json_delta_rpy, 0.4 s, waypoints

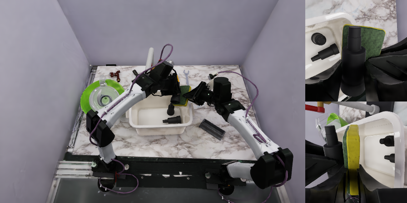R 329 -75 263, 60 68 -43, 5 -56 -82, 13. L 339 -19 277, 53 -52 -67, -16 -84 52, 37. Camera -162 30 974, 53 8 -85, 10 -99 -3

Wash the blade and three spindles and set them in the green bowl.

{"right": {"position": {"x": -9.6, "y": 3.3, "z": 19.1}, "rotation": {"roll": 3.3, "pitch": -3.6, "yaw": 1.1}, "grip": 0.00}, "left": {"position": {"x": -7.6, "y": -1.4, "z": -2.9}, "rotation": {"roll": -0.1, "pitch": 1.5, "yaw": -0.9}, "grip": 0.00}}
